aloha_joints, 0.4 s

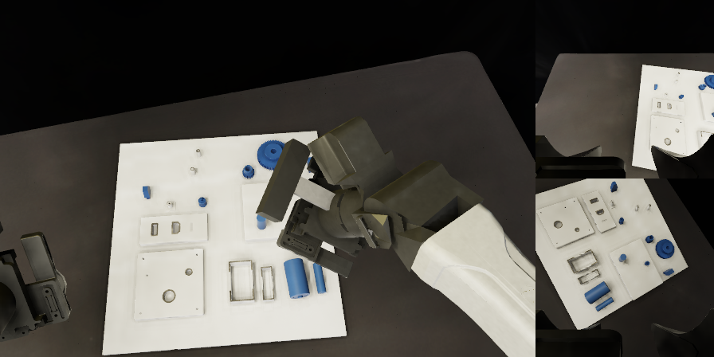R joints 19 91 82 -56 -5 -35, 334 -147 155, 37 22 -90, 78 -60 17, 74. L joints 0 74 71 -42 0 1, 336 251 209, 71 0 -70, -1 -100 -1, 74. Camera 146 -1 754, 44 -11 -89, -25 -97 -1
[0.004, 1.284, 1.244, -0.739, 0.005, 0.019, 1.00, 0.328, 1.593, 1.435, -0.973, -0.090, -0.605, 1.00]

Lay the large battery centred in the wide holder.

[0.004, 1.284, 1.244, -0.738, 0.005, 0.019, 1.00, 0.447, 1.798, 1.567, -1.166, -0.094, -0.848, 1.00]
